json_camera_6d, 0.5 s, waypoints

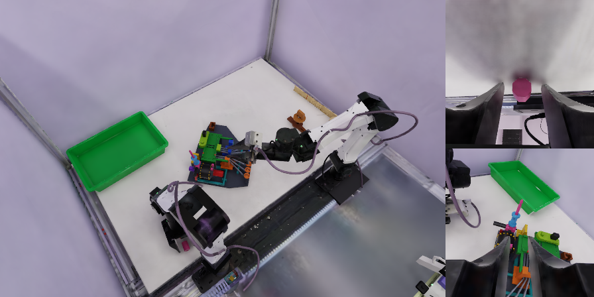R 25 10 952, -99 -7 11, 9 -96 25, 23. L -137 352 1020, 10 73 67, 91 -34 24, 53. Camera 1055, 0 -55 -83
{"right": {"position": [0.025, 0.010, 0.952], "rotation": [-0.091, -0.257, -0.962, 0.094, -0.964, 0.248], "gripper": 0.023}, "left": {"position": [-0.137, 0.352, 1.020], "rotation": [-0.402, -0.588, 0.702, 0.910, -0.340, 0.237], "gripper": 0.053}}

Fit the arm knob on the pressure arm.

{"right": {"position": [0.025, 0.010, 0.951], "rotation": [-0.091, -0.257, -0.962, 0.094, -0.964, 0.249], "gripper": 0.023}, "left": {"position": [-0.138, 0.351, 1.018], "rotation": [-0.403, -0.587, 0.702, 0.910, -0.340, 0.237], "gripper": 0.000}}
